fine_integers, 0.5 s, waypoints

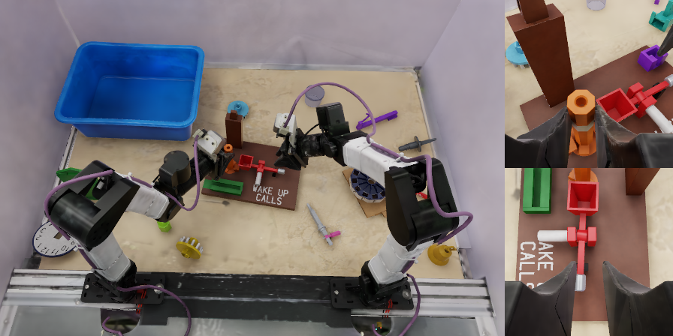R 338 -74 100, 15 84 -52, 99 -17 2, 25. L 349 63 106, 75 -64 -14, -65 -76 0, 22. Camera -158 -1 963, 47 0 -88, 2 -100 2
33772,-7437,10015,-17511,-14916,-10015,2497,34877,6262,10607,19569,-7192,16954,2192

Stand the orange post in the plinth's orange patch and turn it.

33778,-7428,10024,-17518,-14920,-10015,2506,34361,6005,10366,17971,-9419,15306,784
